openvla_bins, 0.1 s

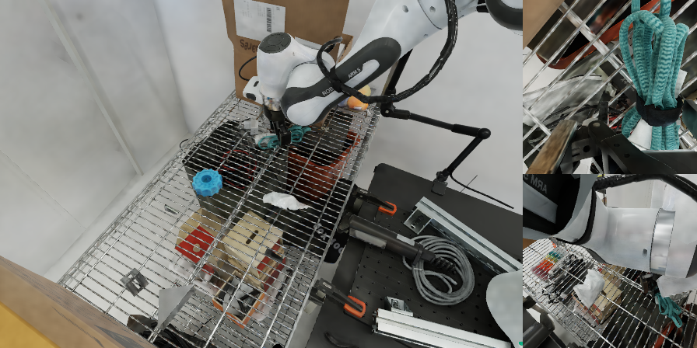R 53 -124 924, 8 45 89, 32 83 -45, 71. Camera 693, 0 -61 -79

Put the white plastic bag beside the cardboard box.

129 126 118 128 128 128 255
